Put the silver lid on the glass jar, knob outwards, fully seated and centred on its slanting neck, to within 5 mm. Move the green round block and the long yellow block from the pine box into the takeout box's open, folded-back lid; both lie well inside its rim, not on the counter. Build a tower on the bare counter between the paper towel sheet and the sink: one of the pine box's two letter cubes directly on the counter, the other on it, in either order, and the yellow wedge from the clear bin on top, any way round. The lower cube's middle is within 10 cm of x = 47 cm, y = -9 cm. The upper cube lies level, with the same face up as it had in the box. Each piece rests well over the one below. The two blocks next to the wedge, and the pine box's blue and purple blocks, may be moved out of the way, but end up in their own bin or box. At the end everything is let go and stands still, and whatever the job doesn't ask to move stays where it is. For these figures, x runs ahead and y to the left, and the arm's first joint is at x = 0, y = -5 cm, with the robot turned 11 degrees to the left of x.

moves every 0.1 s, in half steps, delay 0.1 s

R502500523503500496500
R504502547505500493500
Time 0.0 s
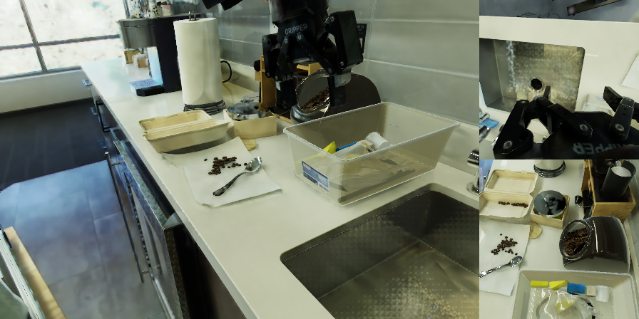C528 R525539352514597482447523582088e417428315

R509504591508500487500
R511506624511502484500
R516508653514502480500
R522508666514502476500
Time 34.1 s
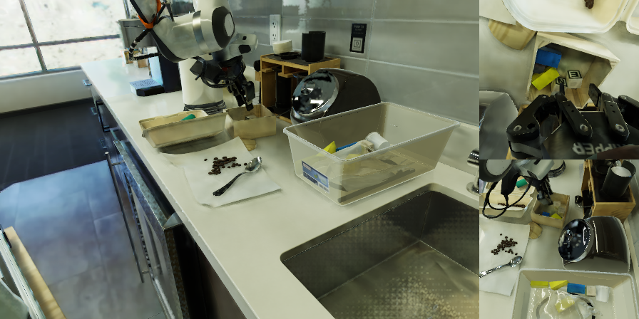C528 R503579490524594523446493584047e446470375

hold
R501496496
R501496496
R501496494
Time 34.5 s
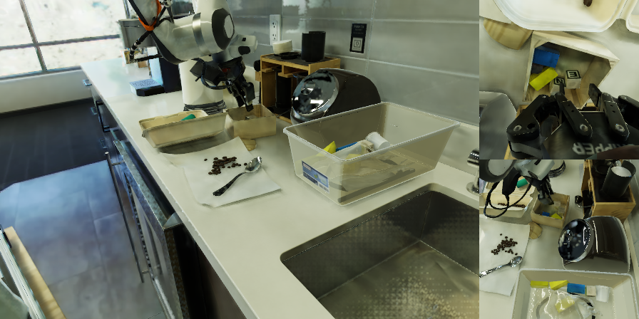C528 R503579490524594523446493584047e446471376

R499496494
R499496494
R499496496
R499496496
R499496496
R499498496
R499498496
R499498496
R499498496
R499498496
R499500494
R497500493
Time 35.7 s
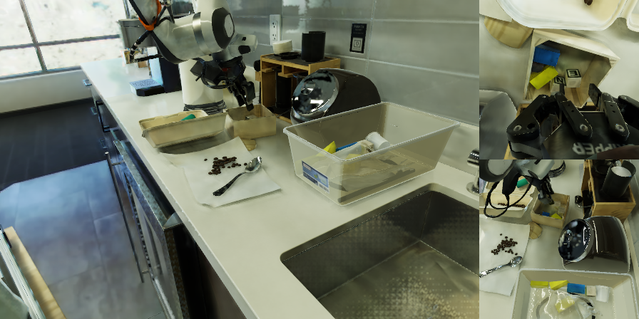C528 R503579490525594524446493584047e446471376

R497500493
R499500496
hold
hold
hold
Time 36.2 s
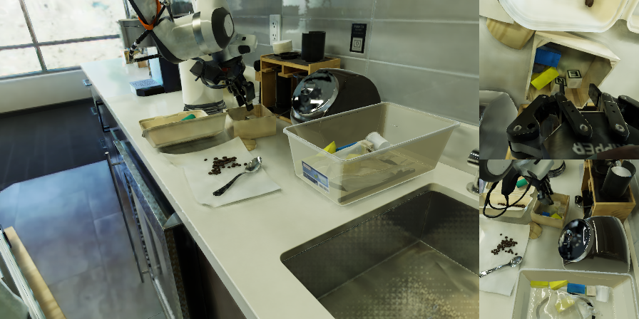C528 R503579490524594523446493584047e446470376

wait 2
R499500504495500507494
R499500506490502512494
R504514515487502518500
R507528528486502520500
R508546534491500519500
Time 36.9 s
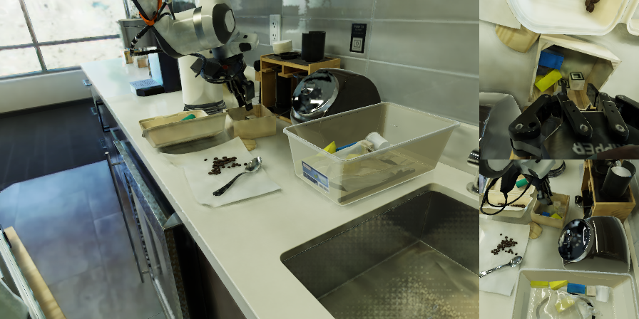C528 R503578488520596517448496585041e447472376

R508562538495500515500
R506568536498498512500
R505564531500498510500
R504554527501498508500
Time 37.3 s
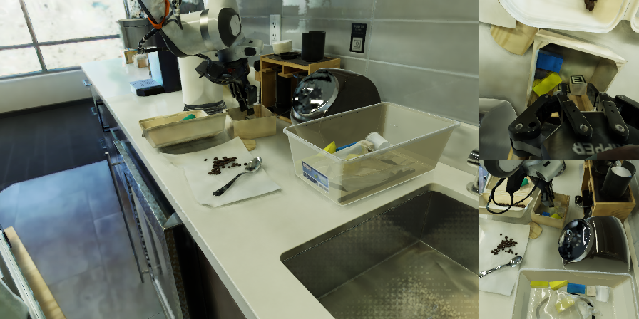C528 R504585490517598514449497586041e449478378

R502546523501498508500
R502532523501498506500
R501522520501496506500
R499518518501496506500
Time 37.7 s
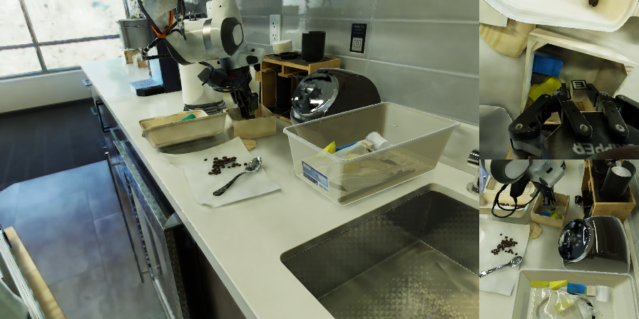C528 R505588491516598514449496586041e449482380

R497518516501496506500
R497518516501498506500
R497518516501498506500
R498518514501498506460
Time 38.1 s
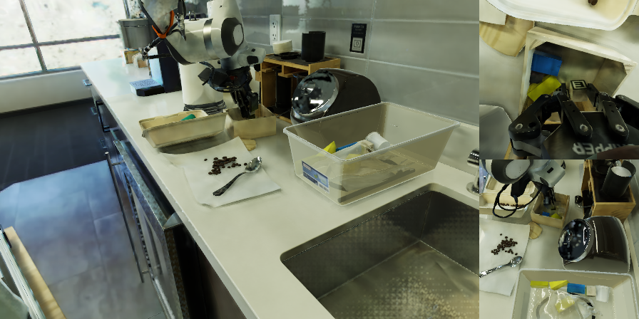C528 R504588491515598514449496586041e449483380

R500516512499498504460
R501518508500498502463
R504520503500500502473
R504520503500500502482
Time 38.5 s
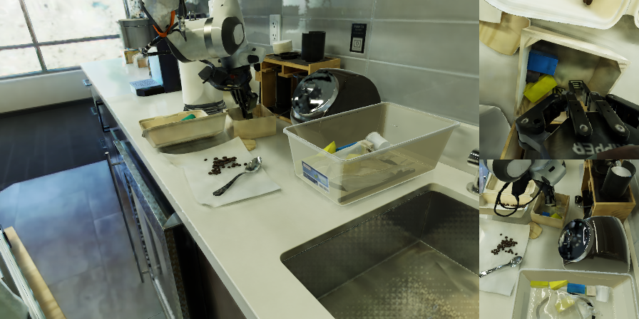C528 R504588492514598514448495586008e450484380

R502520502500500502492
R501520504
R501520504
R501520504
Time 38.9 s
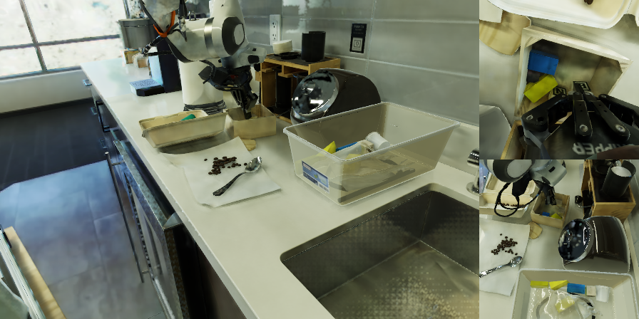C528 R504588492514598514449495586000e450484380

R501520504
R501520504
R501520504
R501520504
R501520504
R501520504
R501520504
R501520504
R495516493
R489512482
R487498480
R484484475
R484462477
R487440482
R490406474
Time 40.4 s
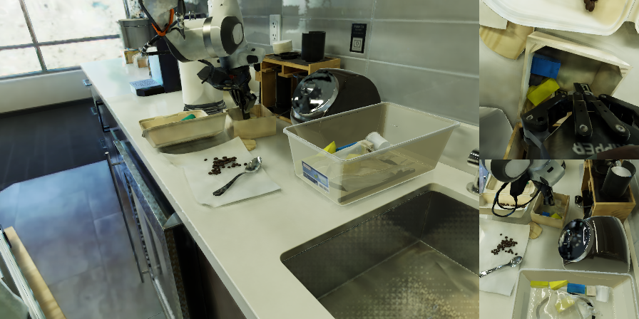C528 R503587490513598513448496585000e449480379

R492378466
R496390418
R497410374
R498440335
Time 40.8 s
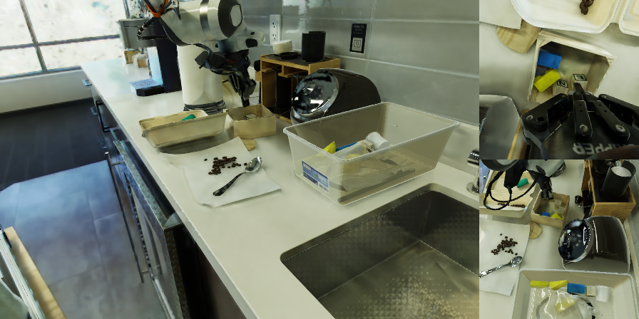C528 R504573483513598513449495586000e448468372

R497460317
R494468310
R490470308
R490468312
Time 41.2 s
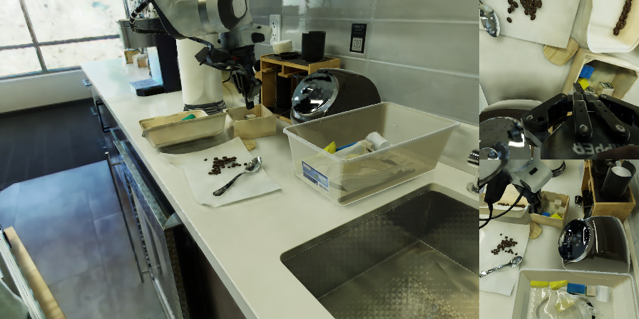C528 R506572461512599512449496586000e447455361

R489464314507500497500
R491464318507500497500
R492464320507500495500
R498468323507500495500
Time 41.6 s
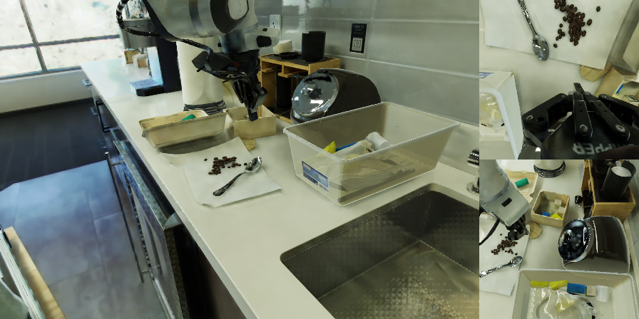C528 R507571436511599511449496586000e444444348

R501474326507500495500
R509484329507500495500
R516490332507502495500
R526500336507502493500
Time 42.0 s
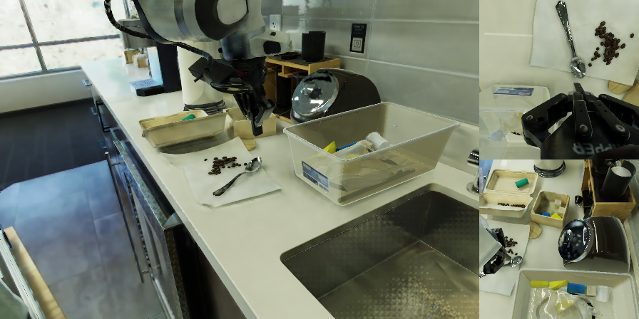C528 R509572410510599512449495586000e439437337

R532506339507504493500
R533514355506504491500
R534520370506504491500
R529526403506502491500
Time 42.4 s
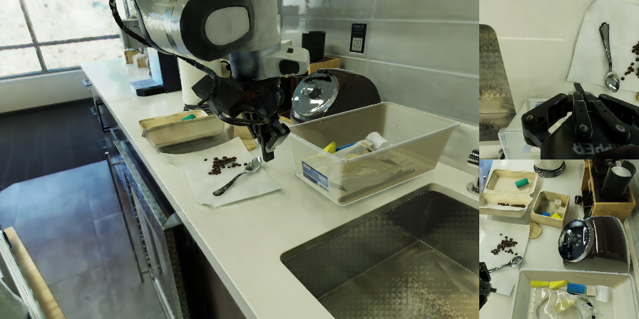C528 R513577388510599512450494586000e439435331

R524534431506502491500
R520544457504502490500
R519556473503502492500
R521558481503502492500
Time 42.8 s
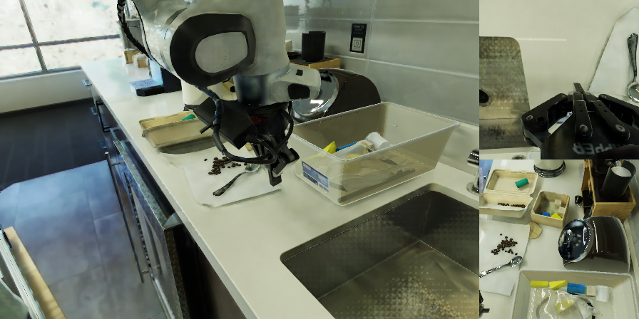C528 R514584378511599513450494587000e442437330

R525556484503500492500
R526536488503502492500
R525516494503502492500
R527498498503502492500
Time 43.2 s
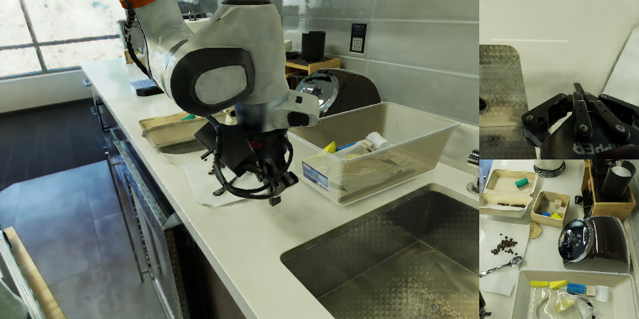C528 R513592376510599513450494587000e448440332

R528488503504502490500
R528486503504502490500
R526488500503502492500
R520490499503500494500
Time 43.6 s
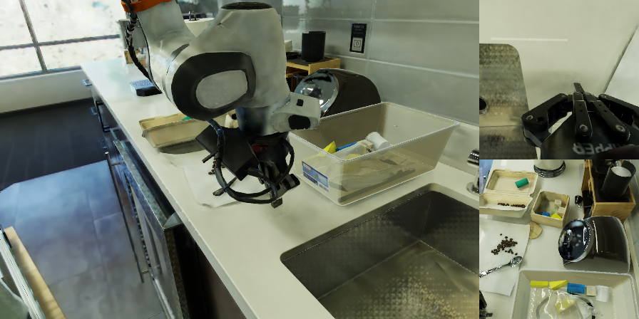C528 R515591377512598513451494587000e448440332

R514494500
R508496499
hold
hold
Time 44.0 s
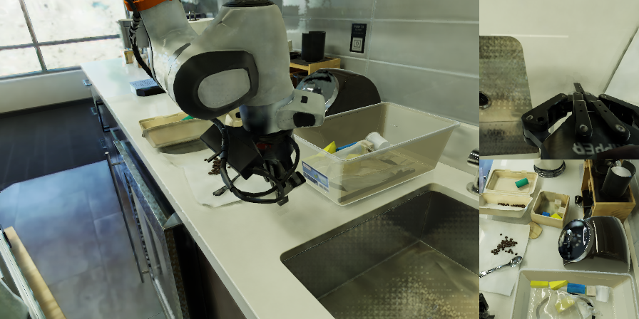C528 R517590376514598514450495587000e449440332

hold
hold
hold
hold
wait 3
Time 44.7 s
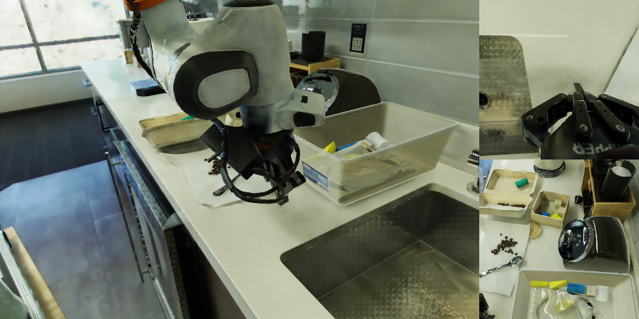C528 R517590377514598514450494587000e448440331

hold
R496474501
R494448501
R486414522498492498514
R477386541498486498511
R460388578496470497531
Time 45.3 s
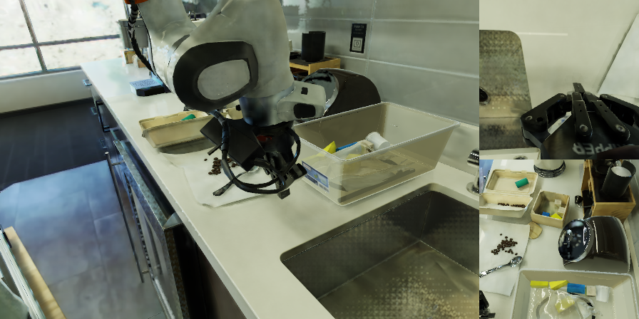C528 R518584380515598516448494585012e444438331

R449400609497456495522
R443422630495446495540
R444438637495444495531
R456454639493442495522
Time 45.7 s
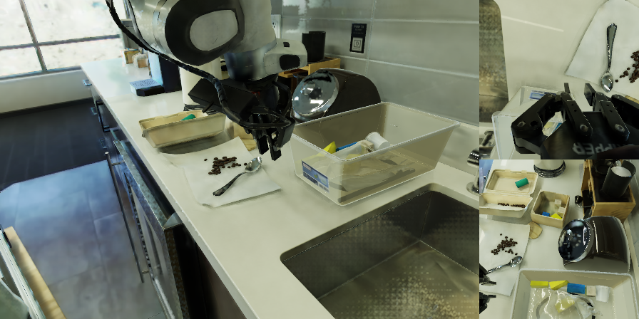C528 R511571399514597520430496571041e436434331

R466462638493442493513
R478474642493442493500
R487486648495444495500
R496500654494444497500
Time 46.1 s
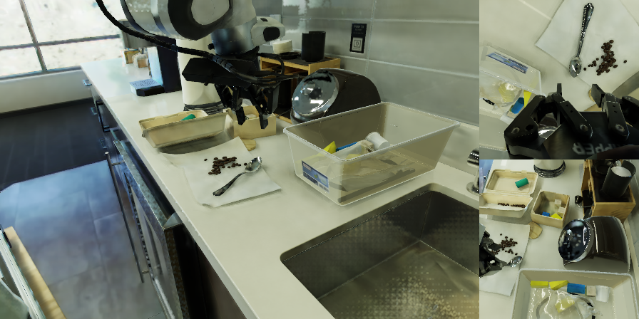C528 R505564420513596524412500548054e436436335

R506512657492446499500
R511518662492446499500
R514524665492446497500
R516524667494446497500
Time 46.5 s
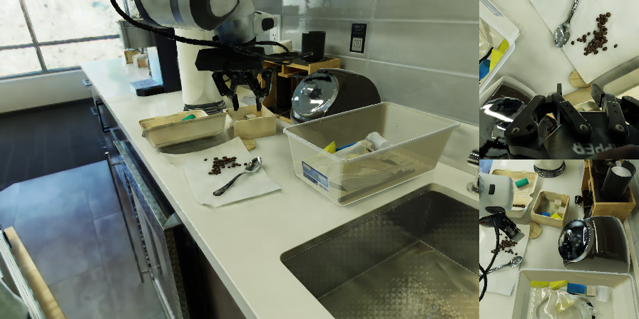C528 R504564443508596526402502522054e444442343

R518526667494446497500
R518524667494448497500
R520524668493448495500
R519532663493448495500
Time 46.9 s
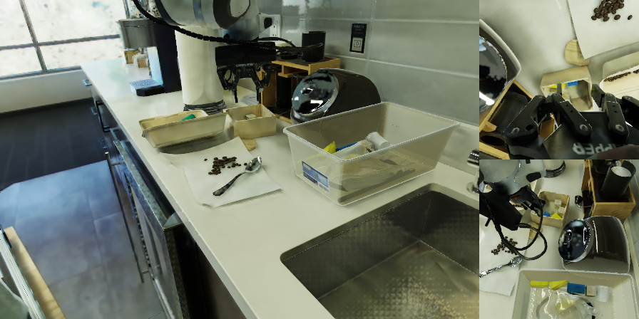C528 R504565467502596528400504495054e452454354

R518540657493448493500
R516556635495462495500
R517570613495476495500
R516576582495488495500
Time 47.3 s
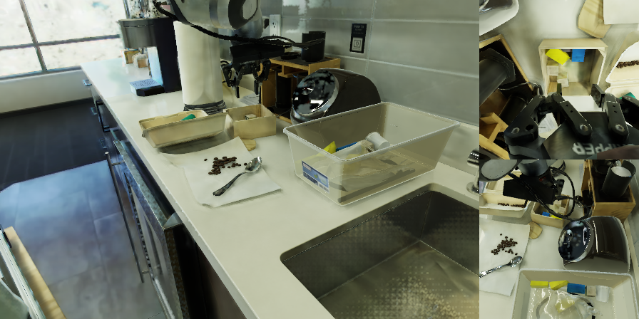C528 R504569486498596528403505474054e458469365

R514576561493494495500
R514556537493496495500
R513534520491498494500
R512516510491498492500
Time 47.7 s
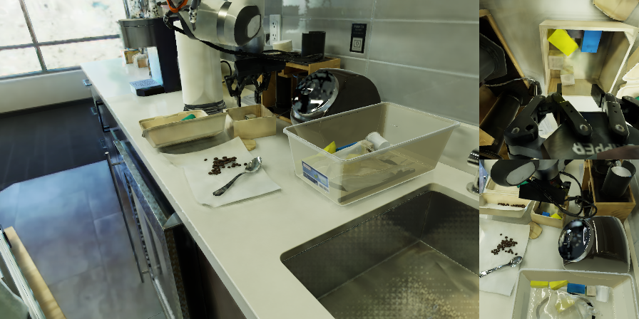C528 R504578494496596529404504472054e459480371

R510504504491498492500
R506502499491498492500
R505506497491498492500
R502508498491498492500
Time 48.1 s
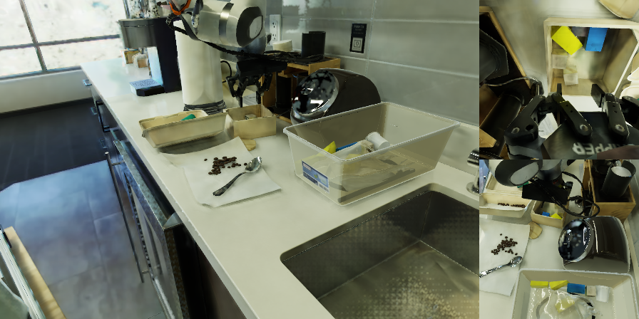C528 R506578494497596527404505471054e459482373

R500508500495500495500
R500506500
R502504498
R503502496
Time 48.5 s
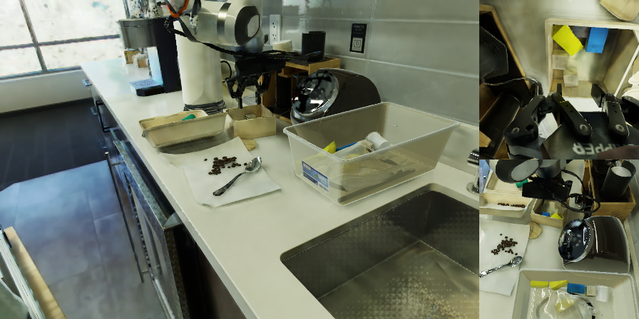C528 R505579494499597525405507470054e458483374

R503498496
hold
hold
hold
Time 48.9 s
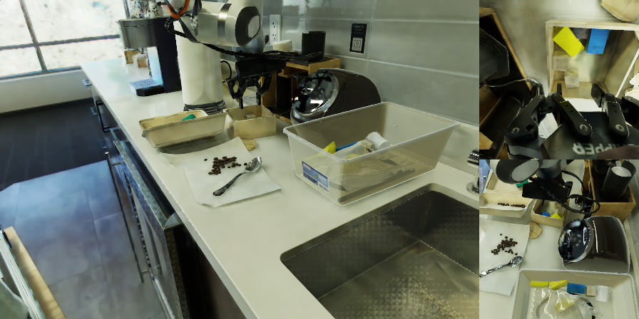C528 R506579494499597525404507471054e458483374

R502512502504488499500
R505526507507478497500
R505538509507474497500
R502546513509478497500
R503546519510484500500
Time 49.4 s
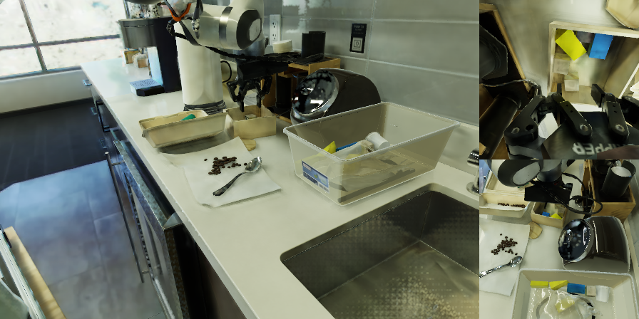C528 R506583493499597524407508464054e459485374

R501542520510490500500
R499536520508492499500
R499530516508494499500
R499518516508494499500
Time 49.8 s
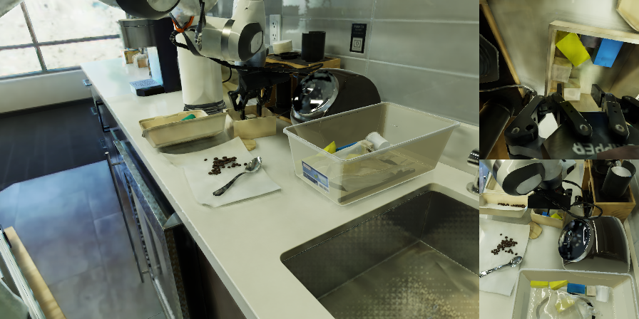C528 R506589493498597525408508461054e460488375

R499508516508496499500
R499502516508496499500
R499498516508496499500
R499498516508496499500
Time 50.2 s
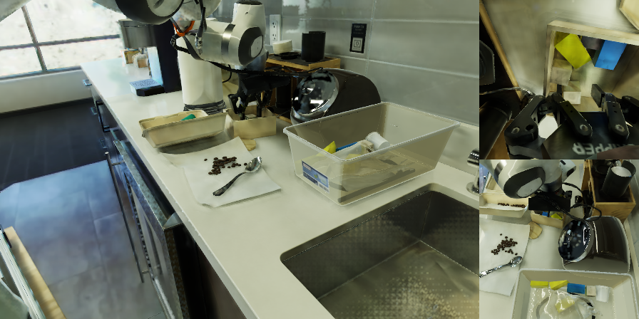C528 R506590494497597525408508461054e460490375

R500500514508496499500
R500502510506496499500
R499504506
hold
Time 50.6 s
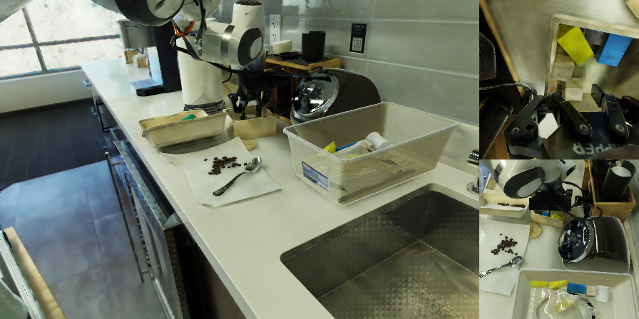C528 R506590495498596528409510460054e460490375

hold
hold
hold
hold
R500498498498500500460
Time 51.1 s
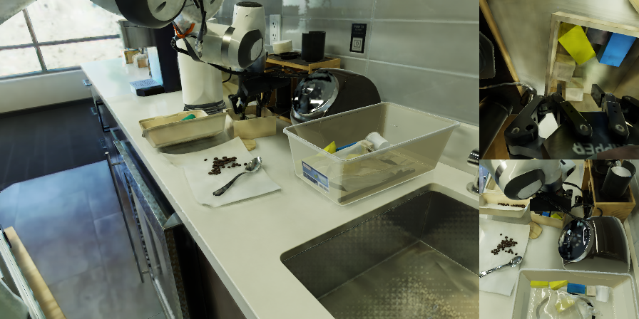C528 R506591496497596529409510460054e460490375

R500498498498500500460
R500498498498500500460
R500498498498500500460
R500498498498500500469
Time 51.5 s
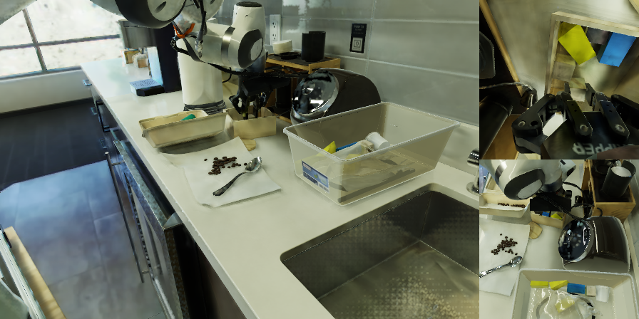C528 R506591496497596529409510460029e460490375

R500498498498500500471
R500498498498500500471
R500498498498500500471
hold
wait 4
